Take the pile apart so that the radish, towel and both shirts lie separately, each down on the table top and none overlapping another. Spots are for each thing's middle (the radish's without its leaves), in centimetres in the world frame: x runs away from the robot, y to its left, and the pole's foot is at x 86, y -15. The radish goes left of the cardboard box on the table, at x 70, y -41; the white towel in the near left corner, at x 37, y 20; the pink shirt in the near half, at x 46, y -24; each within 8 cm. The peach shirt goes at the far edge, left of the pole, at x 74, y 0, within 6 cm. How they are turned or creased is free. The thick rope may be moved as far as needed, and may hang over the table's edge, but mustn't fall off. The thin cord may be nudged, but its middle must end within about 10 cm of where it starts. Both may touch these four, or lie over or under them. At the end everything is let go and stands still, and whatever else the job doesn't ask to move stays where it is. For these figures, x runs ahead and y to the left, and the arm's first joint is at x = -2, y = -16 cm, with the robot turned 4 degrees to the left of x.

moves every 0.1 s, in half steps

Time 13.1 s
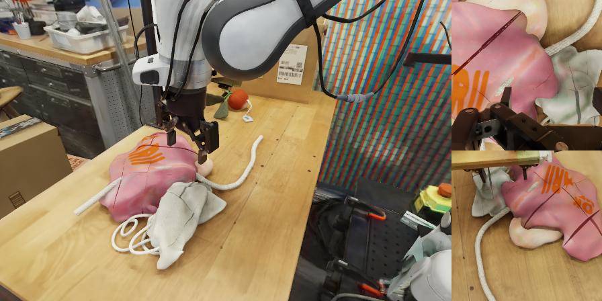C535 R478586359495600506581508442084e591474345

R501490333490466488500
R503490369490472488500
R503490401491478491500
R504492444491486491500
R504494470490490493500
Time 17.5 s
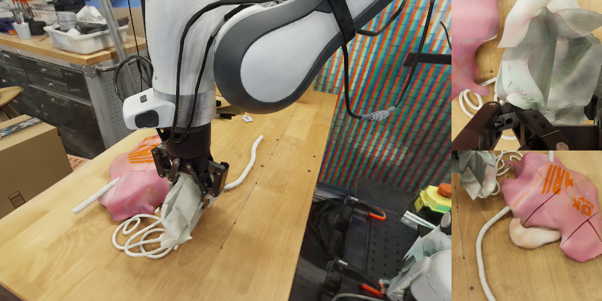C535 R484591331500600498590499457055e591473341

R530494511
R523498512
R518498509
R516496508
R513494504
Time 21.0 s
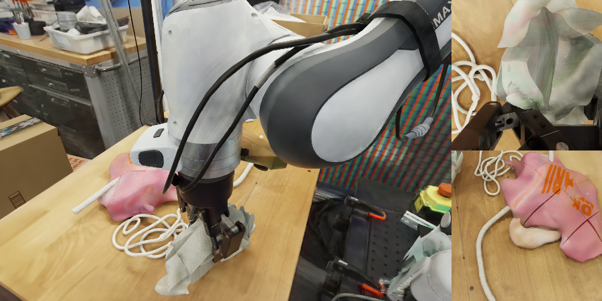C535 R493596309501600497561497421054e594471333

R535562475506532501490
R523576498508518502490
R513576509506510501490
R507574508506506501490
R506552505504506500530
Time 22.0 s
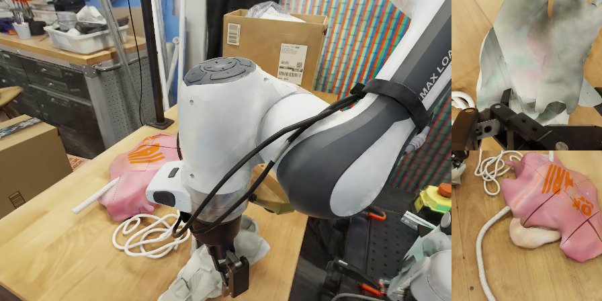C535 R496610307500600498553498415084e588474335

R510510503
R508504502
R506500501
R506500501
R506498501
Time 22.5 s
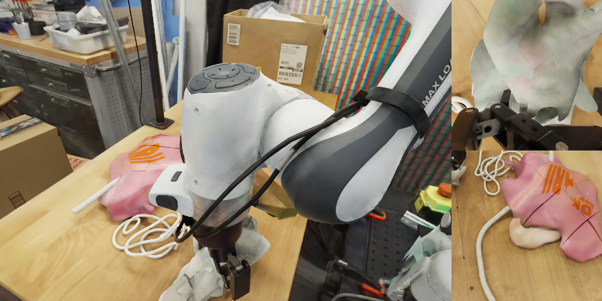C535 R496611307500600500552500415084e587474335

R506498501
R505498503
R504498502
R504498502
hold
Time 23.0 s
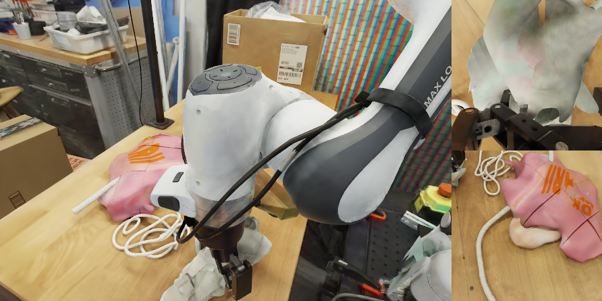C535 R497611307500600500552500415084e588474335

hold
R496494500
R494492499
R494492499
R494494499
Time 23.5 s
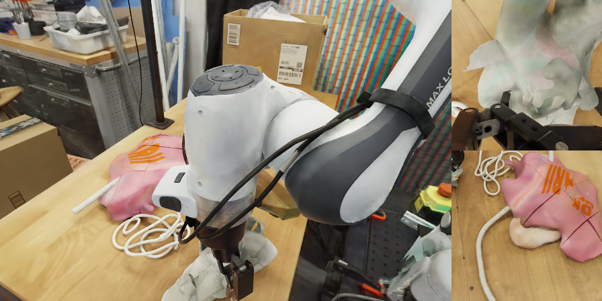C535 R497611307500600500552500415084e588474335

R494496499
R496480498
R496464498
R497416501
R502374501
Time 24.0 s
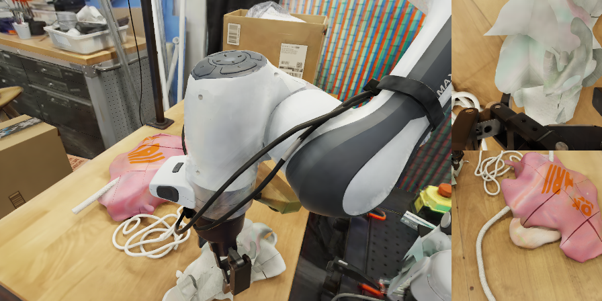C535 R496605307498600500551501414084e591472333

R503370548500506496460
R503382596500514496460
R503430645498524495460
R502470671496528494465
R499500681495530493475
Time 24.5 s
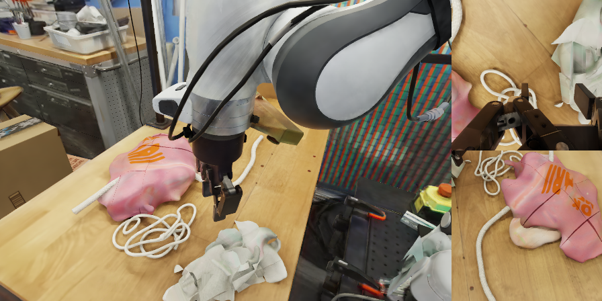C535 R494588328496600503537504407046e603468330

R498512678493532492485
R493514665493530492494
R486514657492528494500
R485514620492520494500
R486516589493514492500
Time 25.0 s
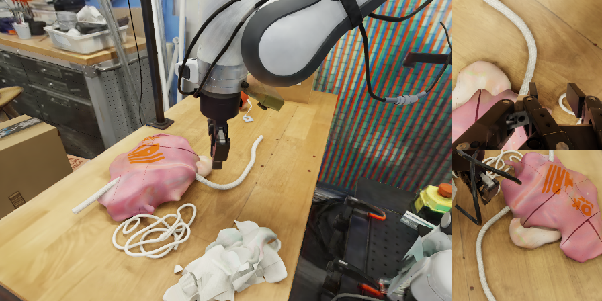C535 R494588359497600503515503401035e602468337

R487516547493504492500
R490514520495498493500
R493512505495496493500
R496510503496496491500
R498510504496496491500
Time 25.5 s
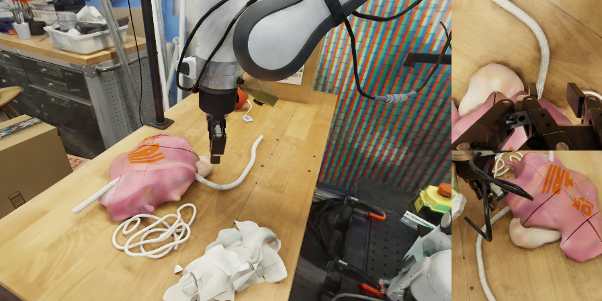C535 R493588363497600502512502401035e600469340

R496510503496496494500
R494512504496494494500
R496510504497494496500
R498506504
hold
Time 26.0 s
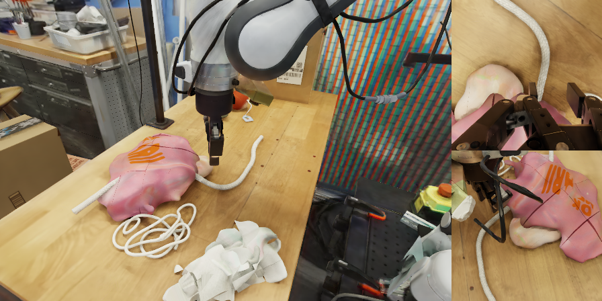C535 R492590364500600500514500401035e598471342

hold
R503496499
R504496497
R503496499
R504496500
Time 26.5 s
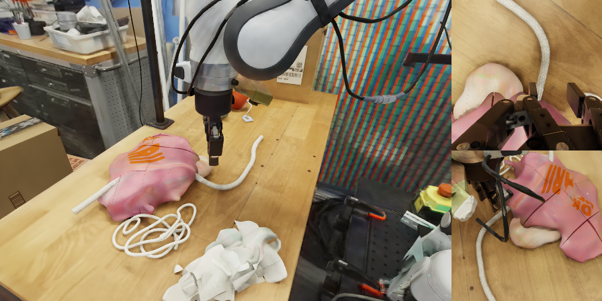C535 R492590364500600500515499401035e597471342

R504498502
R504498502
R504498502
R504498500
R504498500
R504498500
R504498500
R504500500
R504500500
R504502500
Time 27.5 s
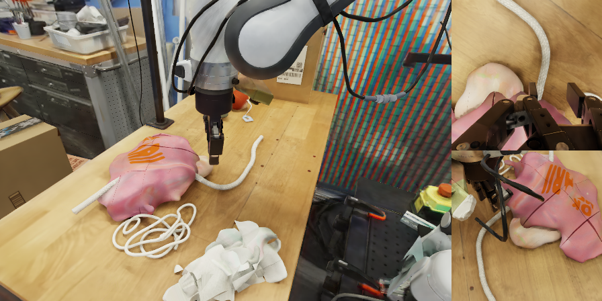C535 R492589364500600500515500401035e598470342

hold
hold
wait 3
R500514500500502500500
R504528497500504500500
R508566493500508500500
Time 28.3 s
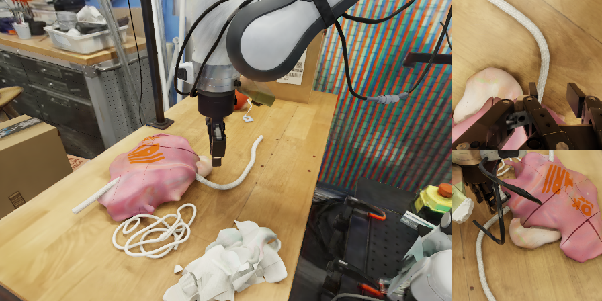C535 R493590364501600500515500401035e598470342

R507600490501510503500
R501618489501510503500
R496626487499510502500
R487604489498508504500
R480584490498506504500
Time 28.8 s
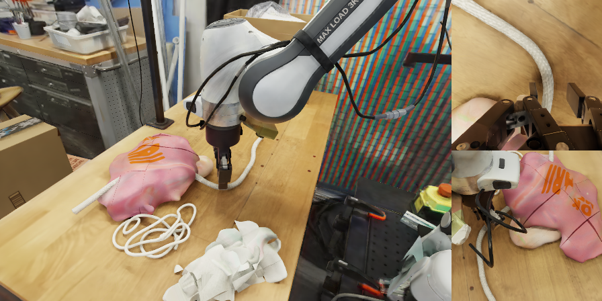C535 R498608363502600500511500401035e593474346

R477552493500504504464
R477530493500504504464
R477516493500504504468
R477510493500504504478
R479510494500504504484
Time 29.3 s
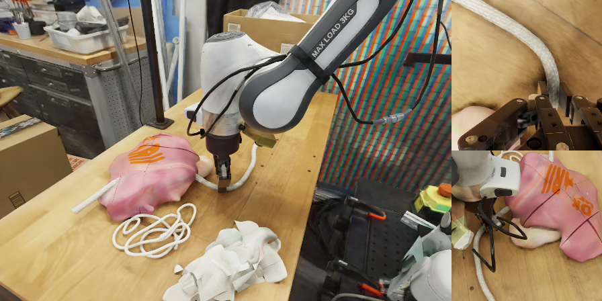C535 R497612363502600500511500401015e590475348

R479510494500504504485
R481494493501504503485
R485478495499502502485
R488446492
R495414488
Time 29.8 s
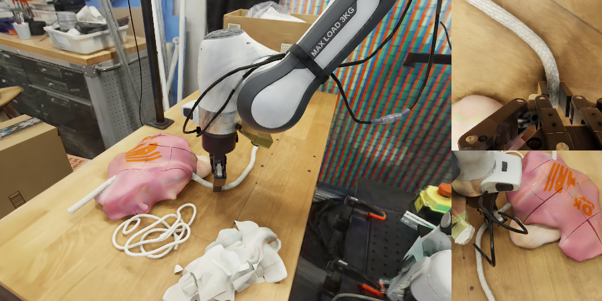C535 R494610363499600501509501400014e591475347

R505382469
R513358448
R518372446
R523396454
R525438468496496496490
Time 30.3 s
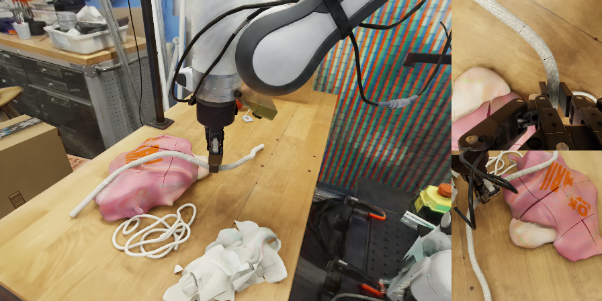C535 R493590357498600503507503400014e599470339

R523470480496496496490
R522488487494496495490
R521496488494496495490
R520496488494496495490
R520496488493496496490
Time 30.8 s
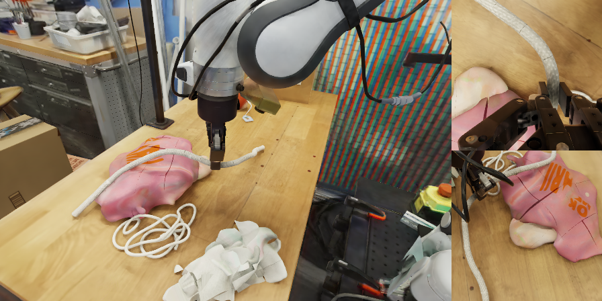C535 R494588356499600502508502400014e601469337

R516494490495496497490
R512494495
R509494500
R506494501
R504498502
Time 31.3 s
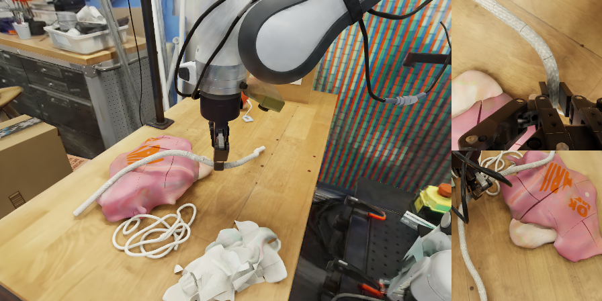C535 R495588354500600500509500400014e602468336

hold
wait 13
R484500487500506500490
R471500474500510500490
R436498436500522500490
R404500405500530500490
